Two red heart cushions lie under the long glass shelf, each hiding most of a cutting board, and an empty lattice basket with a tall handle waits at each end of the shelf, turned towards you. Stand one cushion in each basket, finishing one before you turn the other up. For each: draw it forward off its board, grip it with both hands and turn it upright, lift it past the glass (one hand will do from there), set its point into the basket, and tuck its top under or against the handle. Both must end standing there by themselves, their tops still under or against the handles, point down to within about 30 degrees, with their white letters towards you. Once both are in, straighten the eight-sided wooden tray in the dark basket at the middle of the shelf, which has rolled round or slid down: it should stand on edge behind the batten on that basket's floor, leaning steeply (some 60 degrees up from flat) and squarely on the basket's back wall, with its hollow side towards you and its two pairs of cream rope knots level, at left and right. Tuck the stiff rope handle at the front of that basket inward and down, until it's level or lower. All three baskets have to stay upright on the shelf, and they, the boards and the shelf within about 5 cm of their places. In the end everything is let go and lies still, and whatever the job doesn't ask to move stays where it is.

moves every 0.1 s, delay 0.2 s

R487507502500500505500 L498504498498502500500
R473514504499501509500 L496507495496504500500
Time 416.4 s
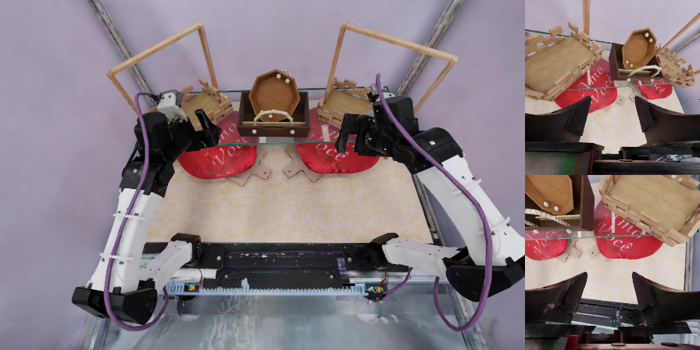C561 R563642351490568573599515500090 L455635363529535589593466483089

R462519507499501513500 L494510493495506500500
R454516510501501516500 L492511492494506500500
R452513514503503518500 L494512491494507499500
R451510514504503519500 L496512491494509499500
R450509514504504520500 L496512491494509499500
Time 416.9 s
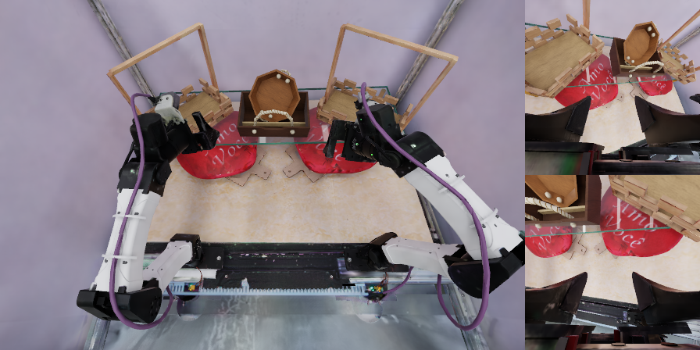C561 R554650351484570569597522500090 L453638361532538587592465482089

R450510515504505521500 L495513491493509499500
R451510515503505521500 L496512490493510499500
R451510514503505521500 L496512489494510498500
R451509514503505522500 L497510488495510498500
R451509513503505522500 L497508488496510498500
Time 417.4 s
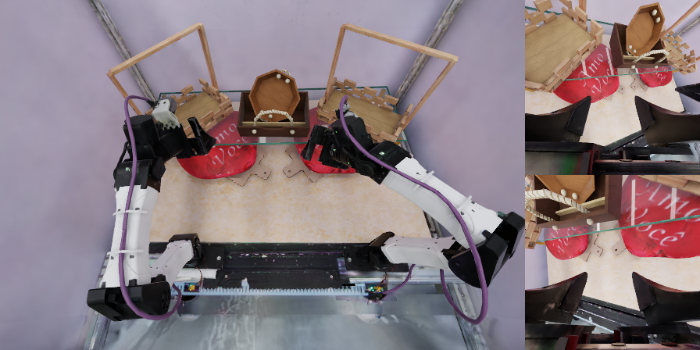C561 R538659353473567569592539498090 L450643359538546580590462479089

R450508512503505522500 L497509488495510497500
R449508512503504523500 L497510488495510497500
R449506511503504523500 L497510488495510496500
R450507511503505523500 L498509487496511496500
R449506510503505524500 L498509487496511495500
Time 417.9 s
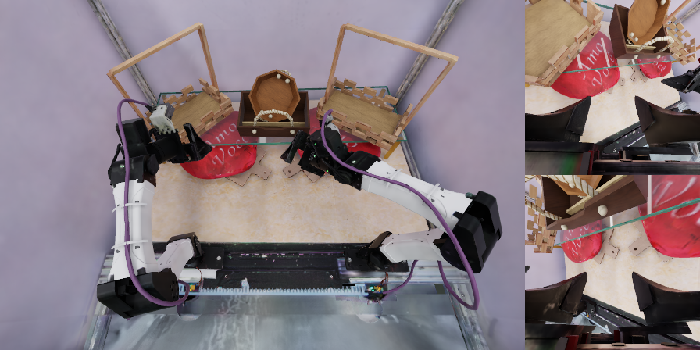C561 R522669355463562569583556494090 L447648356545550574588459475089

R451506510503505524500 L498509487496510495500
R453508510502506524500 L498509487496510494500
R454508510502507525500 L498509486497510494500
R457506510502507524500 L499508486497510493500
R457506509503507525500 L499508486497510493500
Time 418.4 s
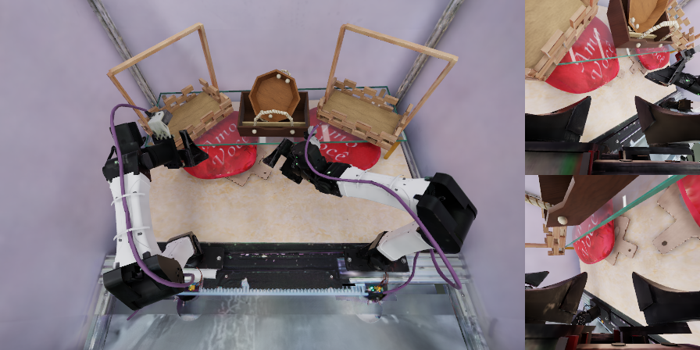C561 R506679356453556569569571489090 L444653352552553566584454471089

R457505510503507525500 L500509486497510492500
R458503509504507525500 L500508486498509492500
R461506508503507526500 L500508486498508491500
R466505508502507526500 L501507486499508490500
R471503508502507525500 L502507486499508490500
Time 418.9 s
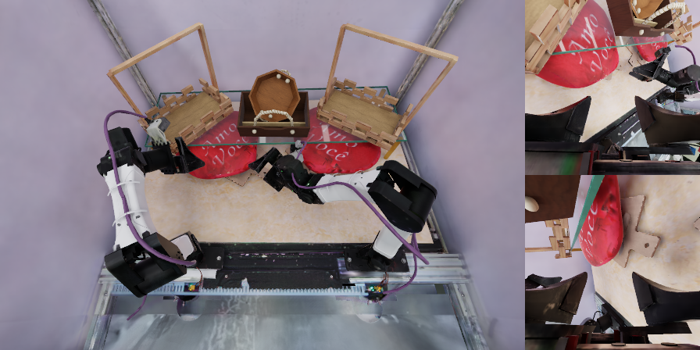C561 R491691356446547569553584484090 L441659349559555559579448468089

R480495507503506520500 L504504488499506491500
R482490506503506519500 L506502489499505492500
R483487506504505517500 L506500490500504492500
R484491506503505516500 L505500491500503491500
R485495505503504513500 L504501492499503491500
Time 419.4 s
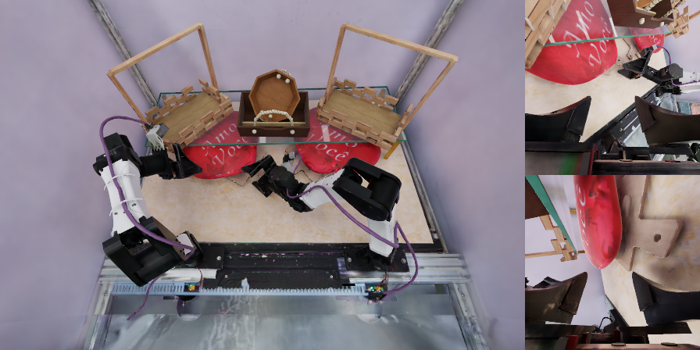C561 R483698357441538571535592481090 L439663346565554554575444465089

R486491505503504513500 L505500493499502491500
R485485506504503513500 L505498494499502492500
R485484507504503513500 L505497494500502492500
R485484507504503512500 L504497494500501492500
R485484507504503511500 L504497495500501492500
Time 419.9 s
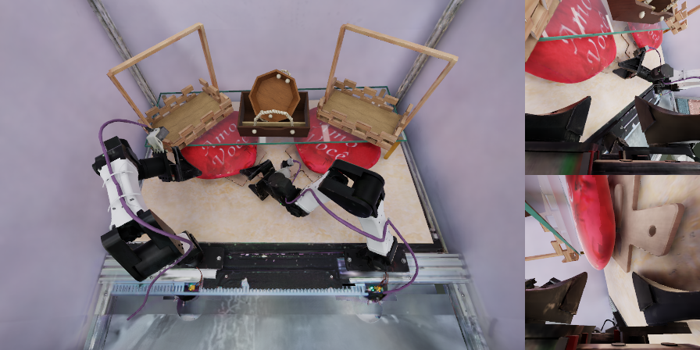C561 R480703356440534572527594479090 L439665345567553552573443463089

R487483506504503510500 L505496495500500492500
R489481506504503509500 L506495496500500492500
R491481506504503507500 L506494496500500492500
R492482506504502507500 L505494497500500492500
R492483506503502506500 L505493497499500492500
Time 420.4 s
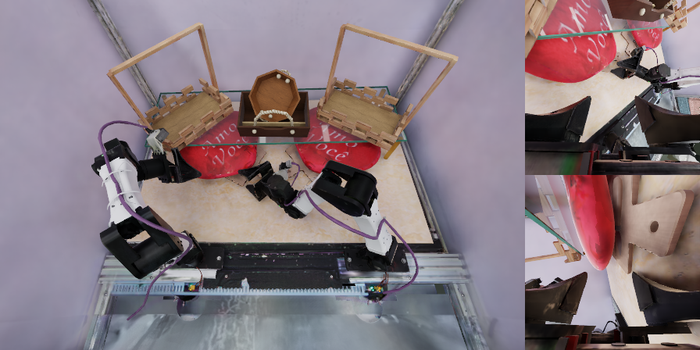C561 R478704356439531573522595479090 L438666344568553551572442462089

R492483506503502506500 L505494498499500493500
R493485505503502505500 L504495498500500496500
R496491503502501503500 L502495499
R499497501 L500497500
hold
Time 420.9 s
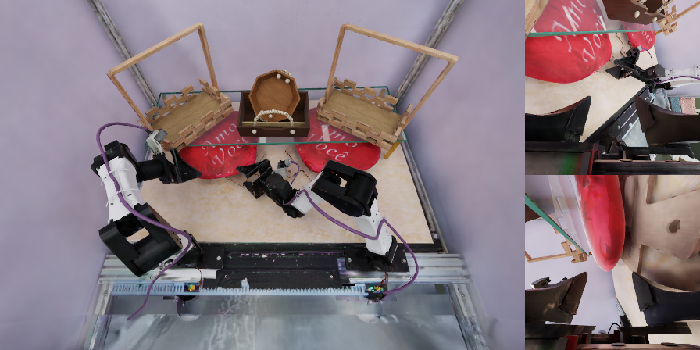C561 R476700358438526574517597481090 L440665343572548550568437463089

R501502500
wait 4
R497502507
R495504513500501500500
R492505519500502500500
R491507519
R494507521499502498500
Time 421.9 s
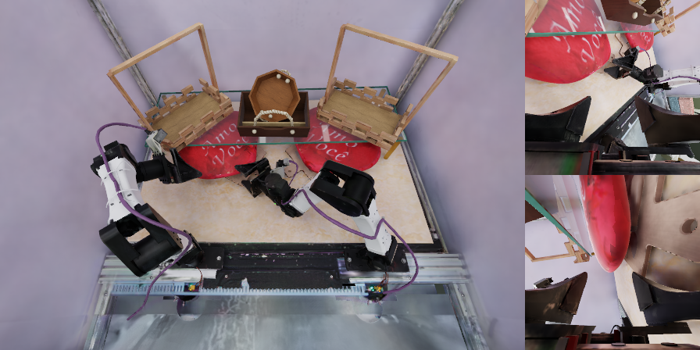C561 R474699359438523575515597482090 L440664343572548550568437463089

R495508522498502497500
R495510521498501497500
R494512520498500497500
R494513519498499496500
R495513516497498496500
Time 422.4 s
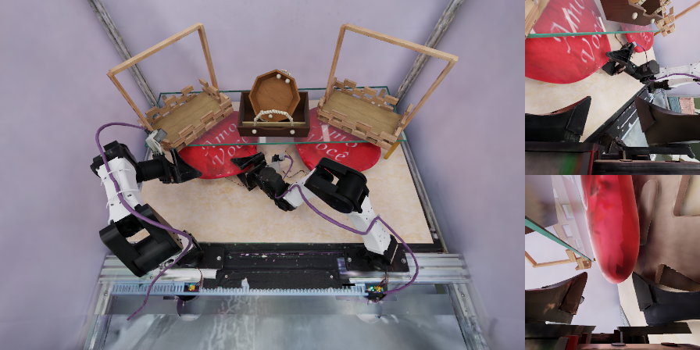C561 R470699367440521577513598483090 L440664343572548550568437463089

R496510512498498496500
R497510509498498496500
R497511508498498496500
R497510508498498496500
R498509509498498496500
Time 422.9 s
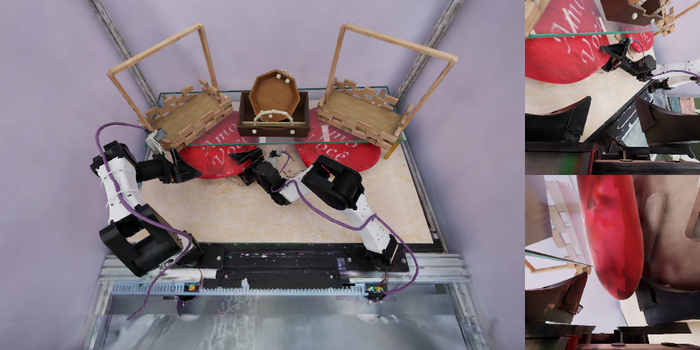C561 R468700373441522578513598483090 L440664343572548550568437462089

R500507507498498496500
R501504504498498496500
R501504502498498496500
R501504501498498497500
R501504501499498497500
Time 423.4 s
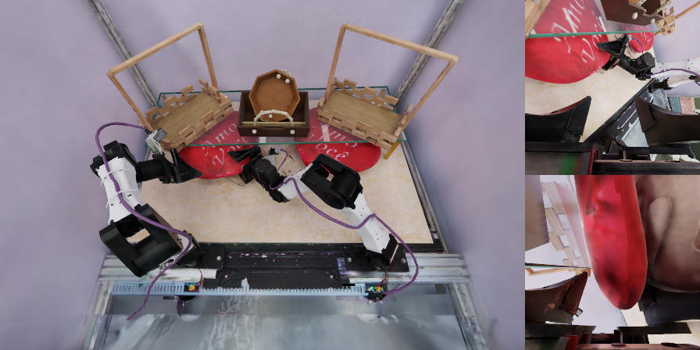C561 R467701375441522577513597482089 L440664343572548550568437463089

R501504500499498497500
R501503500499498497500
R501503500499498497500
R502503501499498497500
R502503501499499497500
R502503501
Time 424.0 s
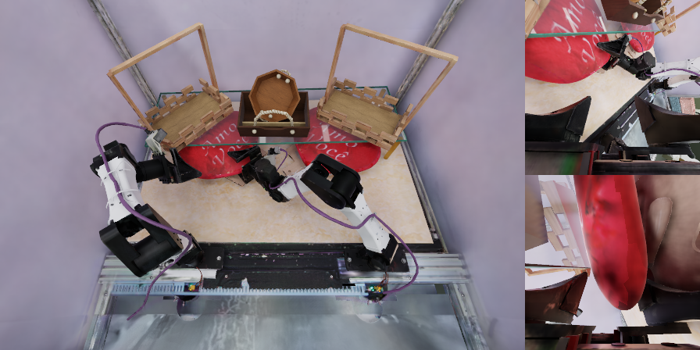C561 R467701375440523577514597482089 L440664343572548550568437463089

R503502501
R503502501
R503502501
R503502501
R502502501
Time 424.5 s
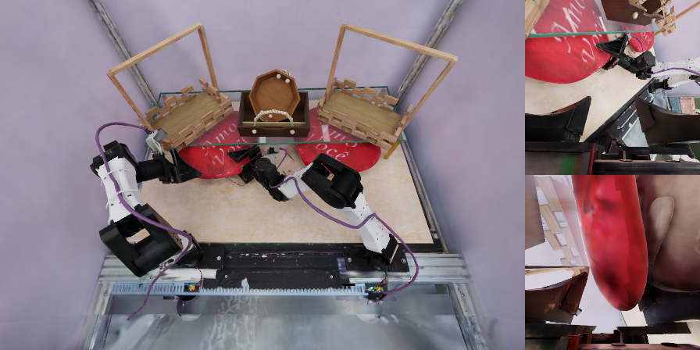C561 R467701375439524576515597482089 L440664343572548550568437463089

R502501501
R502501501
R502501500
R502501501500501500460
R502501501500501500460
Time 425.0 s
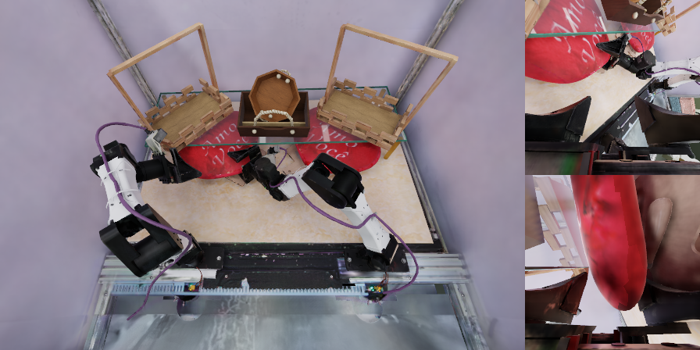C561 R467701375439525575516597481089 L440664343572548550568437463089

R501498500501501501460
R499495500501500502464
R499495500501500502464
R499495500501500502464
R500486494502501504490
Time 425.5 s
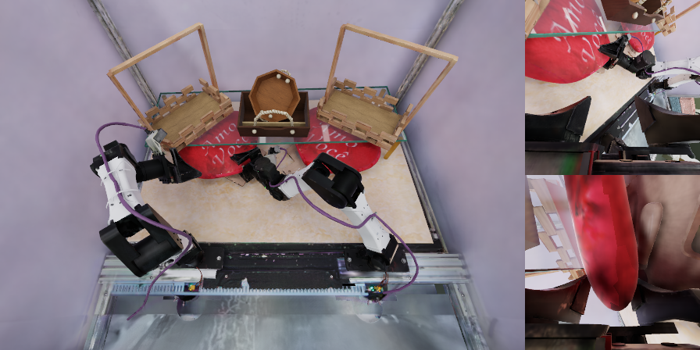C561 R467703375440527575518596480067 L440664343572548550568437463089

R500477488503502505490
R502470477504503506490
R502464470504504508490
R500465459504504509490 L496508494496497496500
R498466453504503510490 L491516489492493493500
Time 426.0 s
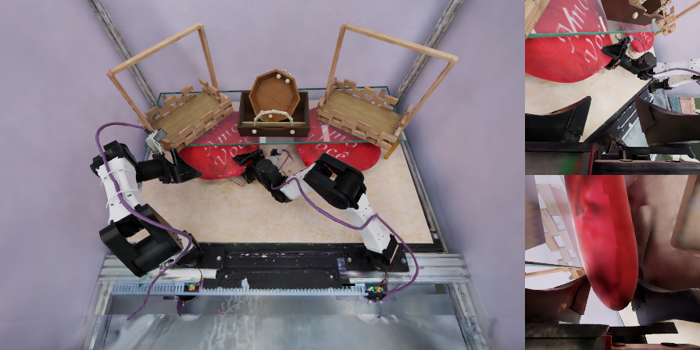C561 R470702373443528577519596480067 L440664343572548550568437463089

R498468458504503511490 L490521486490492492500
R500468459503503512490 L491528482488492489500
R503468460503504513490 L494530480486493487500
R504468462503504513490 L494529481487493488500
R505468460503504513490 L494530479487493488500
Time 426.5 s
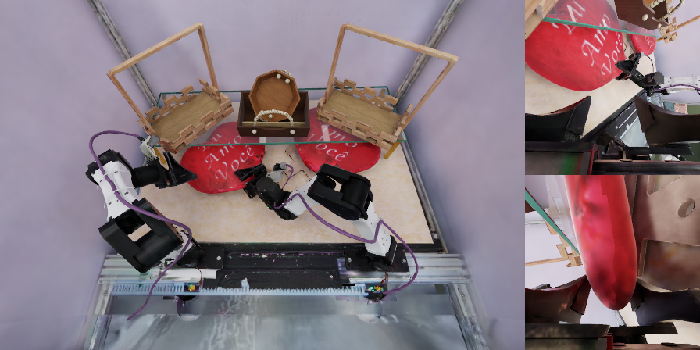C561 R473702356446529579521596480066 L435668341569548554568432474089

R506469460502504513490 L495531477487493488500
R507470463502504513490 L496530477487493488500
R508472463501505513490 L496530476487493487500
R509474463501505513490 L497529476487494487500
R510476465501505513490 L497527476488494487500
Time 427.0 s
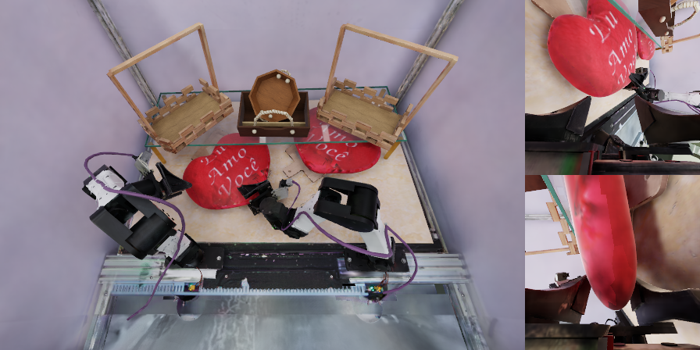C561 R478701339448529581522596480066 L429678336568547556561422492089

R511483465501505513490 L495530477488494485500
R511490466501505513490 L494531478488493484500
R509491472500505513490 L496527480490494485500
R508497476500505512490 L498531493492494486500
R507503480500505512490 L500534506495494488500
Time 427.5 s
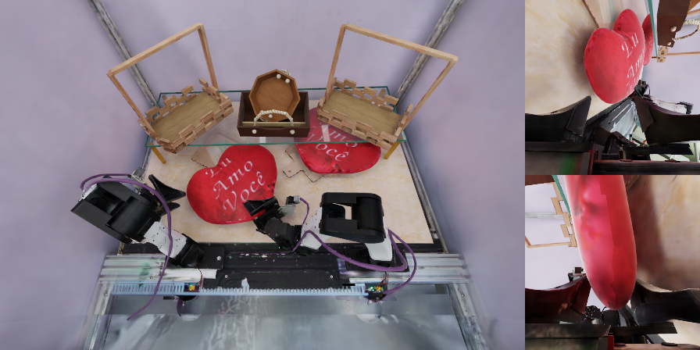C561 R483702325450527582520596481066 L423688330567545558549413510089

R506506485500504511490 L501533512496495489500
R504504489500503509490 L507528524498493485500
R502501494499502507490 L511522534501492484500
R501500496499501505490 L513516536503492483500
R500500496499501505490 L517508534503492484500
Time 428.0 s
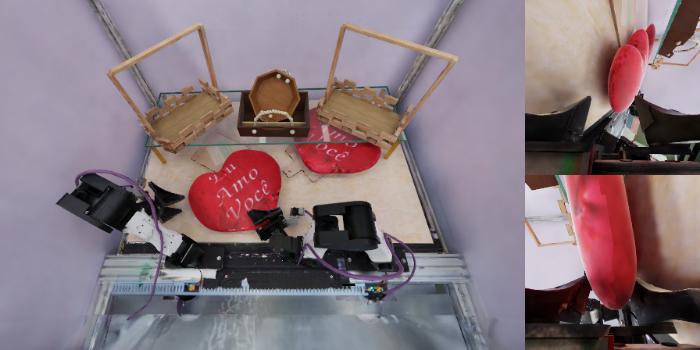C561 R485704319451523584513597481066 L420700333568541560538409519089

R500500496499501504490 L518501530504493485500
R499500496499501504490 L519496526504494486500
R499500497499501504490 L517494522504495488500
R499500498 L513494515503496490500
R498500499 L513495508502497492500
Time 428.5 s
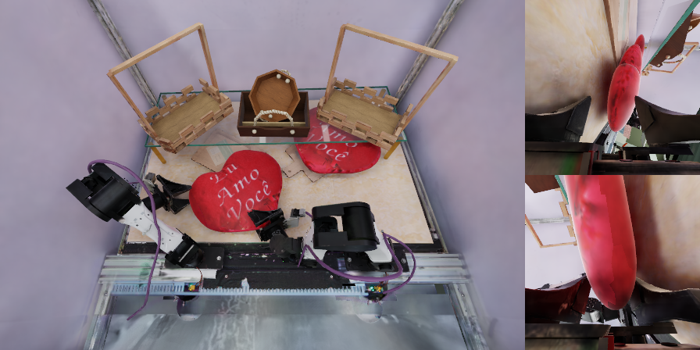C561 R486704318452522585511598481066 L425704344570531564525405518089

R498500499 L512494504502497494500
R498500499 L516494501502498495500
R498500499 L517494501502499496500
R498500499 L517494502503499497500
L516495502503499497500
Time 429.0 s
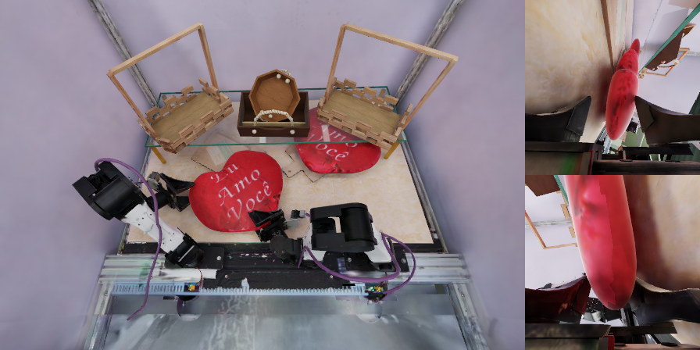C561 R486704318452521585509598480065 L428704347570528566520404520089

R498500499 L514495500502499496500
L510495501502500496500
L508495500503500496500
L508495498502500496500
L509495498502501496500
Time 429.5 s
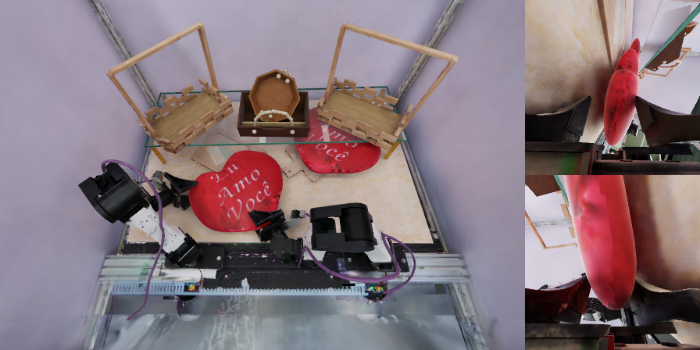C561 R486704318452521585509598480065 L431704348569528566520404519089

L510495497502501496500
L510495497502501496500
L508496497502500497500
L505496498
L502497500
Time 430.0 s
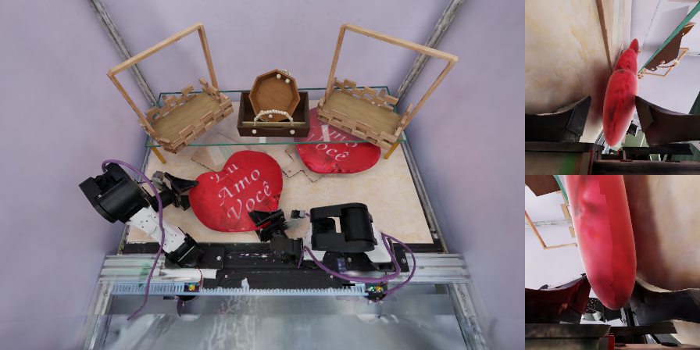C561 R486704318452521585508598480065 L432703348570526567518403519089

hold
hold
hold
hold
L508500500
